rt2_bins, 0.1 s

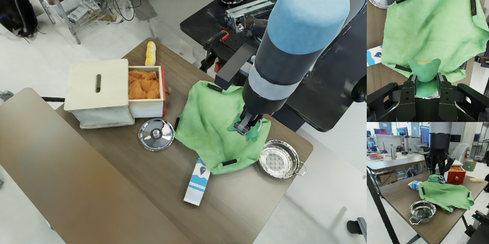R 546 172 133, -1 0 -100, -99 -16 1, 29. Camera 808 245 598, -31 -33 -89, -74 67 0

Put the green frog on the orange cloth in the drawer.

0 135 108 128 128 127 144 255
